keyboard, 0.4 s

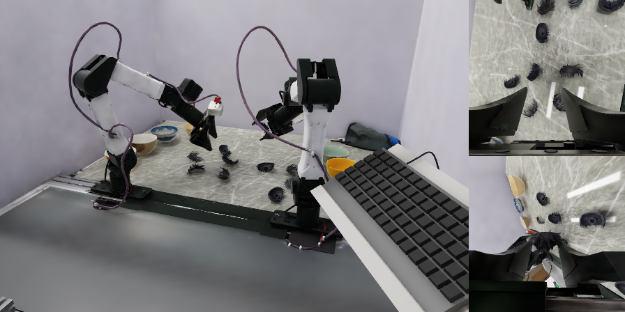R 98 434 1241, -45 63 63, 45 77 -45, 61. L -77 468 1226, 77 63 3, -17 26 -95, 78. Camera 592, 0 40 92, 100 0 0

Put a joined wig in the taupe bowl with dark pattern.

R> d6 f17 s2 k7 q6 l11 x7 L> a18 f18 s6 i4 e9 j11 x1
